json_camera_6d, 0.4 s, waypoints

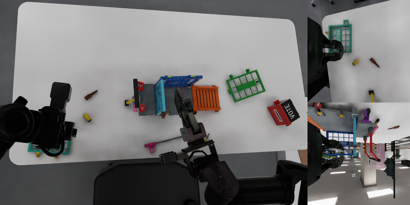R 82 -37 723, -31 -95 10, 18 -16 -97, 23. L -297 106 768, -18 18 97, 98 12 16, 4. Camera 843, 18 -16 -97
{"right": {"position": [0.082, -0.037, 0.723], "rotation": [-0.934, 0.284, -0.217, 0.178, -0.157, -0.971], "gripper": 0.023}, "left": {"position": [-0.297, 0.106, 0.768], "rotation": [0.091, -0.975, 0.201, 0.980, 0.124, 0.156], "gripper": 0.004}}

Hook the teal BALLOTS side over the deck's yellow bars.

{"right": {"position": [0.082, -0.036, 0.719], "rotation": [-0.928, 0.289, -0.234, 0.191, -0.167, -0.967], "gripper": 0.023}, "left": {"position": [-0.295, 0.105, 0.763], "rotation": [0.092, -0.976, 0.196, 0.980, 0.124, 0.156], "gripper": 0.000}}
